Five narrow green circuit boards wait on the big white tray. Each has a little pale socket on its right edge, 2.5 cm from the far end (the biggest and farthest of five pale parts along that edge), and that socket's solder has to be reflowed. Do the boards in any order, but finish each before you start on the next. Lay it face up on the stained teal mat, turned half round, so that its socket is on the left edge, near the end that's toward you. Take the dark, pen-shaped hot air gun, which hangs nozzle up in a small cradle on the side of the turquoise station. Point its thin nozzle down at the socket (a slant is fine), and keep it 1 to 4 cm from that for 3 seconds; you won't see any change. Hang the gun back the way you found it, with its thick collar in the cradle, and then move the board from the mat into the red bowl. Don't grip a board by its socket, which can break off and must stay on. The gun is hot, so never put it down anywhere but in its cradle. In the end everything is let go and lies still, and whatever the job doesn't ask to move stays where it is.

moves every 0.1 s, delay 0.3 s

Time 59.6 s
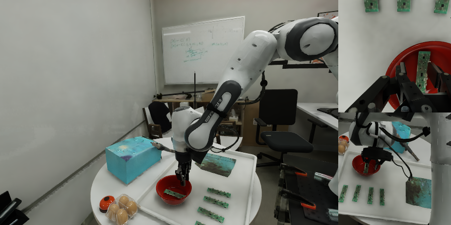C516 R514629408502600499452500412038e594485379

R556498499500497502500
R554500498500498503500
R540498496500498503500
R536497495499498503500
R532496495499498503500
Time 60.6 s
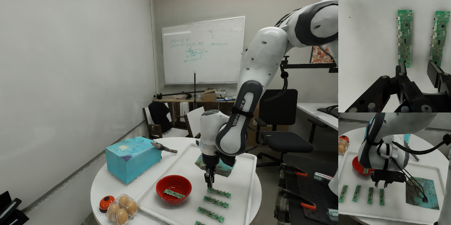C516 R543634409503600500455502411038e602477382

R517494497499500503500
R517494497499500503500
R517494498499499503500
R516494498500499503500
R513493498500499503500
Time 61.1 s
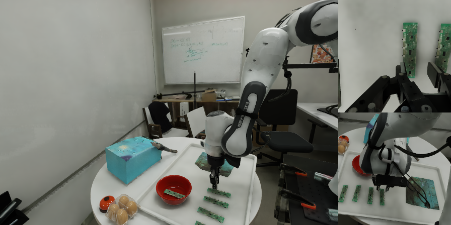C516 R548636408503600500455502411038e603476382

R510492497500499503500
R508491497500499503500
R507491498500500503500
R507491498500500503500
R506492498
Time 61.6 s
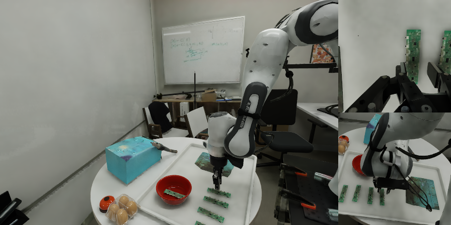C516 R551637408503600500455502410038e603476383

R505494498
R502496499
hold
hold
R499502501
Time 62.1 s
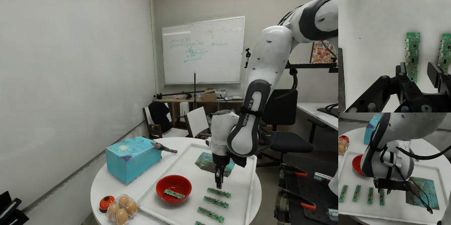C516 R552634408501600500456500410038e605474382

R499502501
R499502501
R499502500
R499502500
R499502500
R499502500
R499502501
R499511501
R499518501500499500500
R498520501
R498522502
R496521502
R495519502
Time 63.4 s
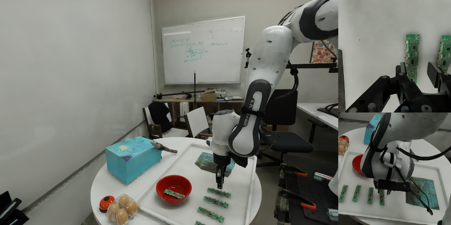C516 R553635407500600500456500410038e605474383

R495517502
R495515502
R495514502
R495513502
R495512502
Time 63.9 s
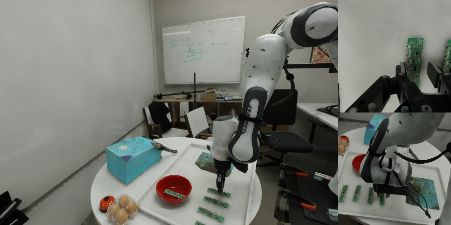C516 R553641407501600500456500410038e602478385

R496511502
R496508502
R496506502
R496505502
R496504502
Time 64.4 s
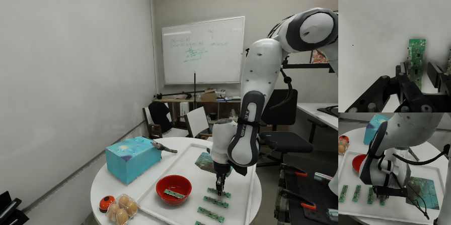C516 R553644407501600500456500410038e600480386

R496504502
R497504501
R498503501
hold
hold
hold
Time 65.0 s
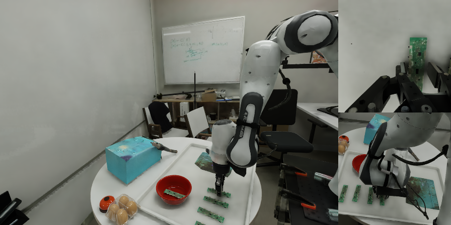C516 R552645408500600500456500410038e599482386

hold
hold
R500499500500500500462
R500498500500500500462
R500498500500500500465
R501498500500500500475
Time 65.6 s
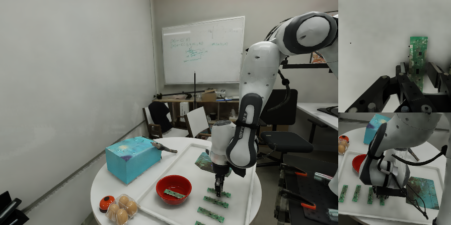C516 R552646408500600500456500410037e598482386

R501497500500500500475
R501495500500500500475
R501486500
R501476500
R501467499
R505461499
R508468498499524498490
R511476497499547498490
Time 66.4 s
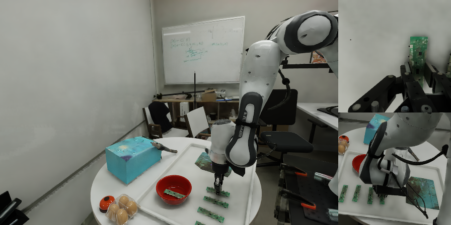C516 R551644408499600500456500410025e599481386

R511486495499566498490
R510492493499574498490
R508495493499577498490
R507495494499579498490
R506496496499580498490
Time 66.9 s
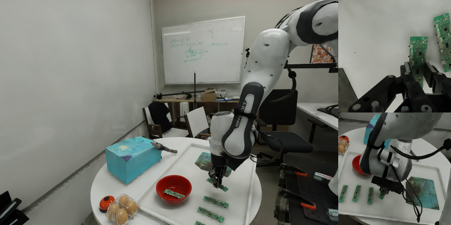C516 R550636410498600500421498439025e603476381

R505498498499580498490
R506499510499565498490
R508501523499550498490
R509502534499539498490
R509503539499534498490
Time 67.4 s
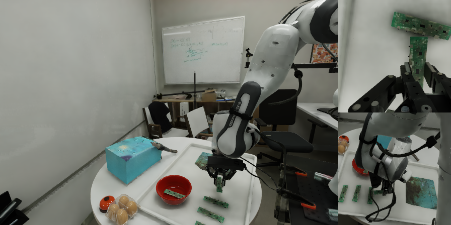C516 R552635408498600500406498533025e602476372

R508503539499532498490
R507503538499531498490
R507503538499531498490
R507503538499530499490
R506504538499530499490
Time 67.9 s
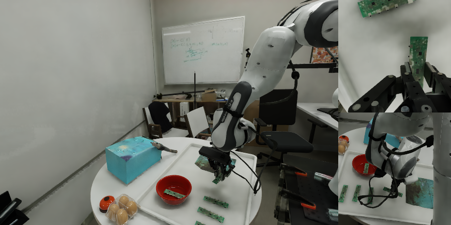C516 R556634422499600501435498576025e600477373

R506504538498530499490
R506504538498530499490
R506503538498530499490
R506503539499530499490
R506503539499531499490
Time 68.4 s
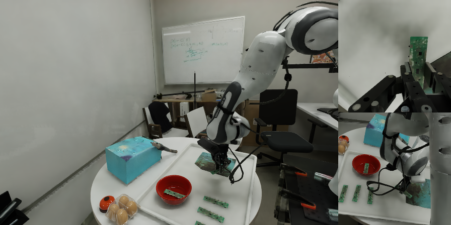C516 R560635437499600501467499594025e598480377

R506503539499531499490
R506503539499530499490
R505503539499530499490
R505503539499530499490
R505505539499530499490
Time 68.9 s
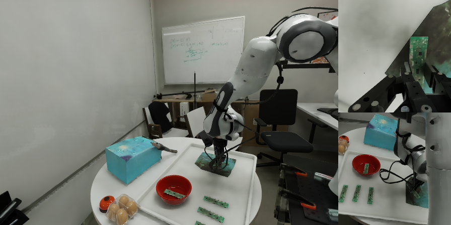C516 R564635450499600501499499600025e596483381

R505506537499528499490
R503506529499522499490
R501511522499517499490
R499514516499513499490
R499515512499511499490
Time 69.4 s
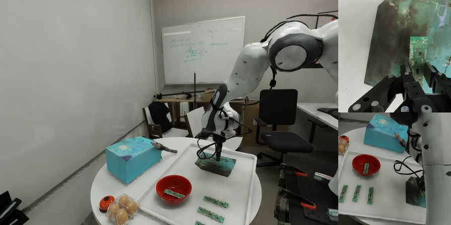C516 R567636464499600501534499594025e594488386

R498514510499509499490
R497513506499506499490
R496512504498504500490
R496512501498503500490
R496512501498503500490
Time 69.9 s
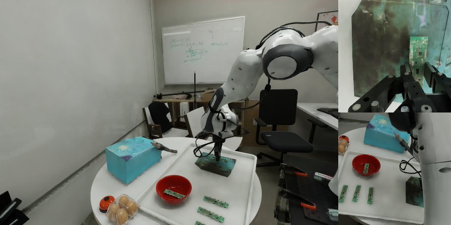C516 R569640469500600502546499589025e591494389

R496511501499503500490
R496508501
R496505502
R496502502
R496501502
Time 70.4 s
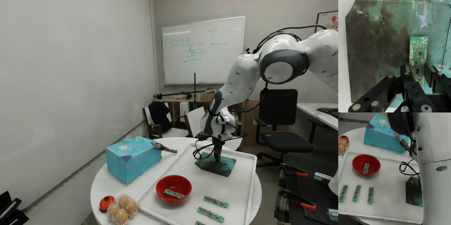C516 R568644469500600501547499588025e590496390

R496501502
R496501502
R497501502
R498501501
hold
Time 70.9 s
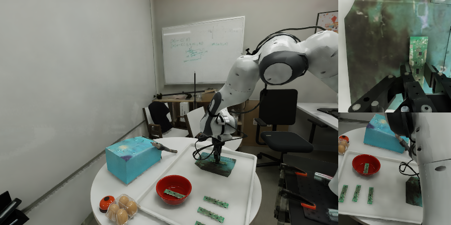C516 R568645469500600501548499588025e590497390

hold
hold
hold
hold
hold
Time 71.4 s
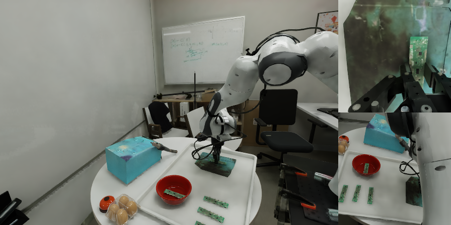C516 R567645470500600501549499587025e589498391

hold
R501499500500500500535
R501499500500500500535
R501499500500500500535
R501499500500499500526
R501497500500499500516
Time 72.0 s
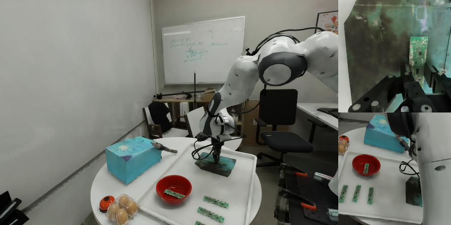C516 R567645469500600500549500587030e589498391

R501495500500499500506
R501485500
R501474500
R500465499
R500458496
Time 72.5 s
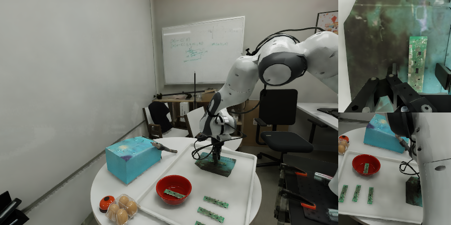C516 R567645470500600500549500587060e590497391

R502466492499477500500
R504477489499453500500
R506486489498435500500
R506492490498426501500
R505493493499422501500
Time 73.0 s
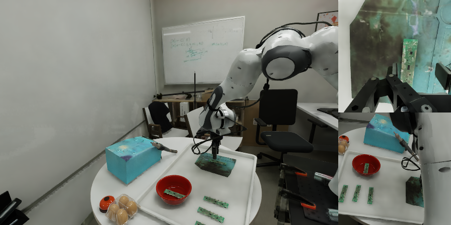C516 R566636472501600501538499593060e592493390

R504493494499420502500
R502492494500420502500
R502492493500419502500
R502492493500419502500
R503492492500419502500
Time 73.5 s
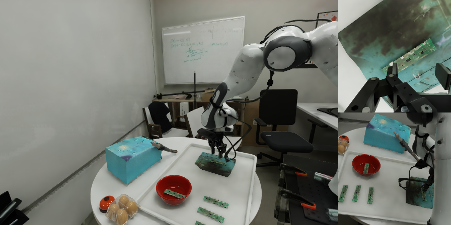C516 R567636471502600499448501585060e597488396

R503492493499419502500
R504493493500419502500
R504493493500419502500
R504494492500418501500
R504494492500418501500
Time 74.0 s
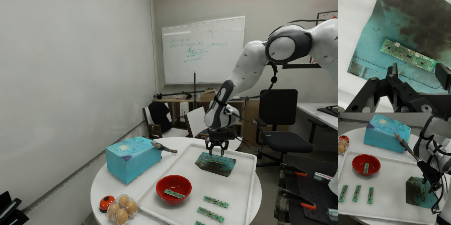C516 R566635471501600499400501499060e604485404

R503494492500419501500
R488491496502437504500
R474489500504454507500
R473489501504471507500
R466489503504477507500
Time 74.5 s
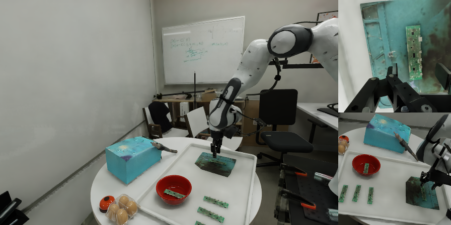C516 R566635471501600499448500414060e611483411

R462489506504479508500
R464490507504481508500
R461492509504481508500
R459494511505480508500
R461497510505481508500
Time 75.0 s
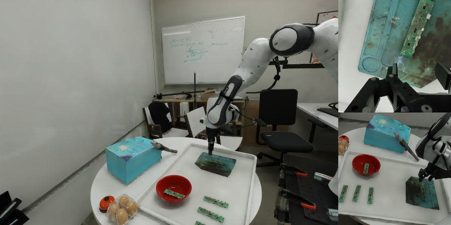C516 R553629473491600502484500401060e614482414

R458499511505481508500
R456500511505480509500
R459502511504481508500
R457501511504481508500
R454501512505480509500
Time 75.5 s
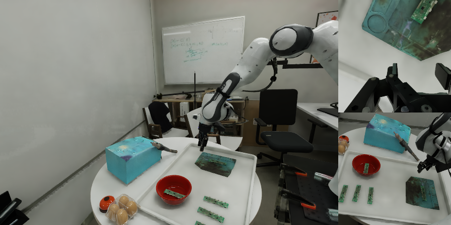C516 R541625477481598503503504400060e616484417

R458501510504482508500
R455501509504481508494
R453501510504480508494
R457502508504481507495
R455502508504480508500
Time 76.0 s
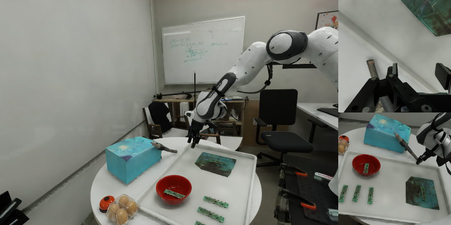C516 R526621482470595503524510403059e616489423

R453502508504479508500
R457503506503481507500
R454504507503481508500
R451504508503480508500
R454506506503481508500
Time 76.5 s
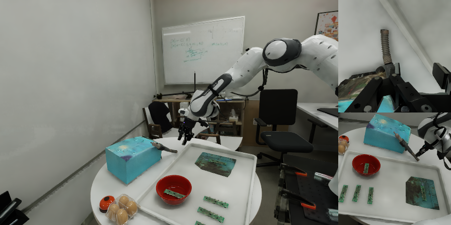C516 R512617486460592500542519411054e616497428

R457521504503485507500
R462533501502488505500
R466541498502490504500
R472537496502492503500
R475534494502494502500
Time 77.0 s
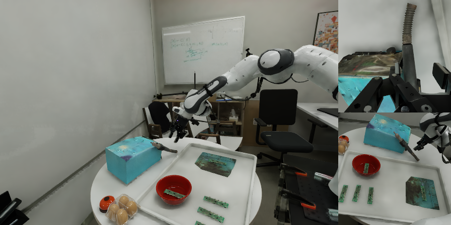C516 R499616490453588495556526422054e615508432

R479529493501495501500
R482526492501496500500
R484523491501496500500
R485521491502496500500
R487520490502496500500
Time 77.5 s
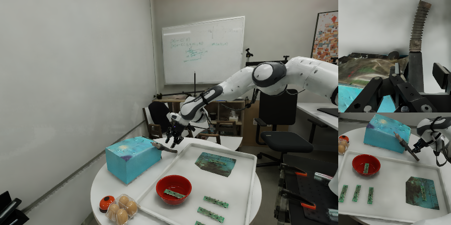C516 R493626492450587493559528424054e611521434

R488517490502496499500
R488517490502496499500
R489517489502496499500
R489518489502496499500
R490516489502496499500
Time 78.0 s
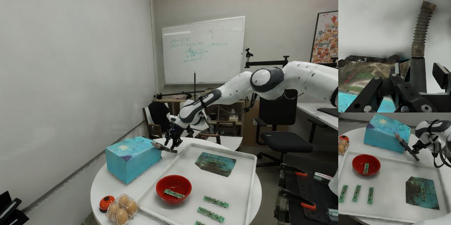C516 R492630492450586493559528424054e610526433

R491514490502496499500
R492512490502496499500
R492511490502496499500
R492510489502496499500
R492510488502496499500
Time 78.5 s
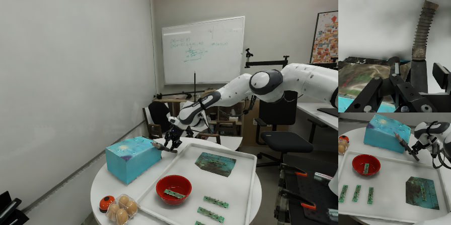C516 R491632492450586493559528424054e609528433

R493509490501497499500
R496507495
R499504499
R501501502
R502499502
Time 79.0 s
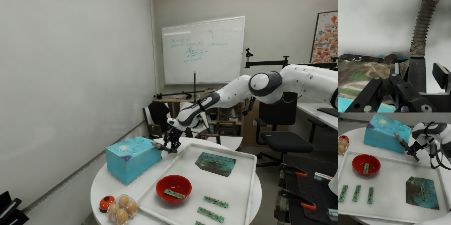C516 R489634489450586492561529426054e607530432

R501499501
hold
hold
hold
R501500499500500500460
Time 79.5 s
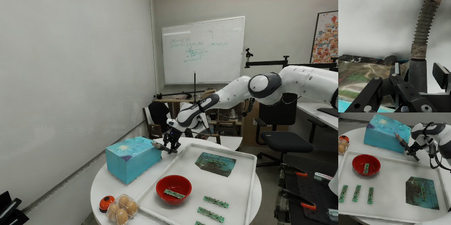C516 R488634490451587493562529427054e607531431

R500500499500500500460
R500500499500500500460
R500500499500500500460
R501500499500500500470
R501499499500500500476
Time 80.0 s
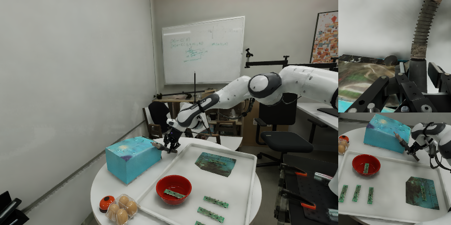C516 R489634490451587493562529427035e607531431

R499493497496500503476
R498487495492500506476
R498475496494500504490
R499464497498500502490
R506457495501502496490
R514450490501503491490
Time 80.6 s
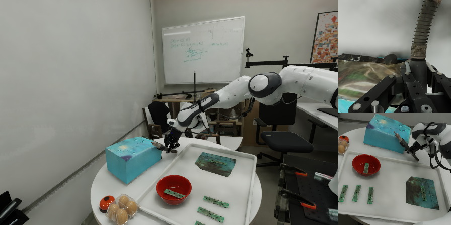C516 R488634489450586491561528426024e607530431

R530457485499507484490
R544466483497510480490
R554475482496513477490
R559480482496514476490
R561481481496514476490
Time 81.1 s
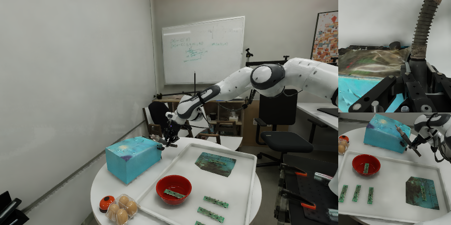C516 R490622488454589492560524424024e608520430

R560481481496514476490
R559480480496515476490
R558480481496515477490
R556480481496515477490
R556481481496514477490
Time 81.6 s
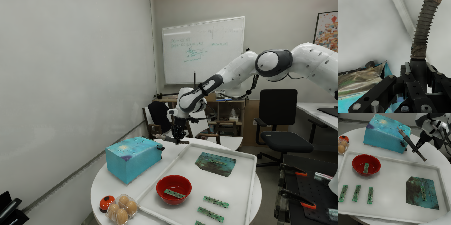C516 R507617483479597490552502415024e608504425

R555482481496514477490
R554483481496514478490
R554484481497514478490
R554484482497514478490
R553485482497514477490
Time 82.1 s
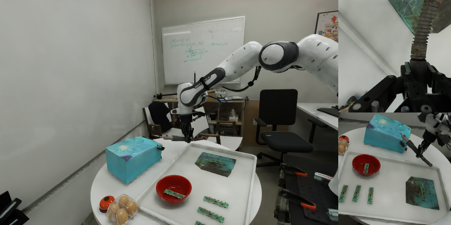C516 R525612476505599484535483408024e608497421

R552485482497514477490
R551486482497514477490
R550486483497514478490
R549487484497514478490
R548487485497514478490
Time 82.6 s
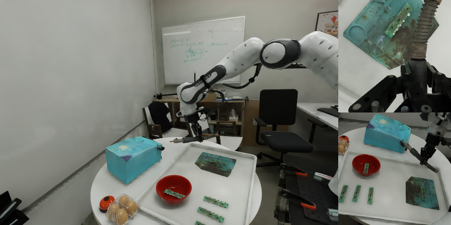C516 R544609469529592474513469406024e608494419

R547488485497513478490
R546491485496513477490
R545494485496513477490
R544497485496514477490
R543498486496514478490
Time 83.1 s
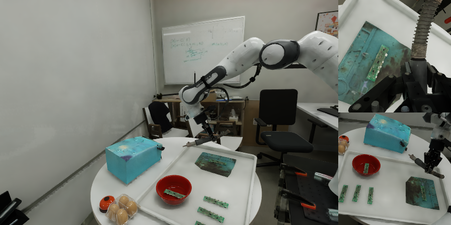C516 R564605462550577460485463408024e607495419

R542498485496514478490
R541498484495514478490
R540498484495515478490
R526499488497512485490
R523499489497511486490
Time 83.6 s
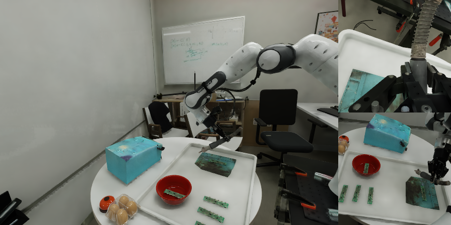C516 R581604457562560449463465414024e607498421

R521498489497511487490
R520496488497510488490
R516498491497509491490
R514498491498508492490
R512498491498508492490
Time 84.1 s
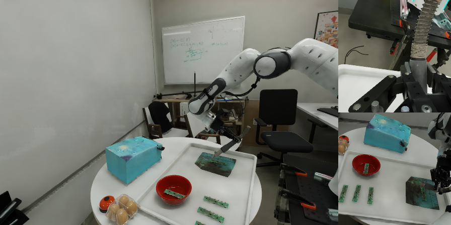C516 R593604453566544439447471421024e607502423

R511497491498507493490
R509498491498507494490
R509498492498506494490
R509498492498506494490
R509497492498506494490
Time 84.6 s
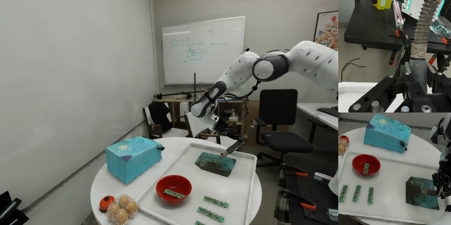C516 R599604451566537434439474425024e607504425

R507498492499506496490
R504498493499505497490
R502497494499505498490
R501497494499504498490
R500497494500504499490
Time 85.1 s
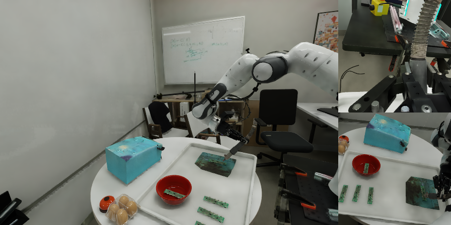C516 R602604450566532432436477427024e607506426

R500498495500504499490
R500498496500503499490
R501498497
R501498498
R500498498
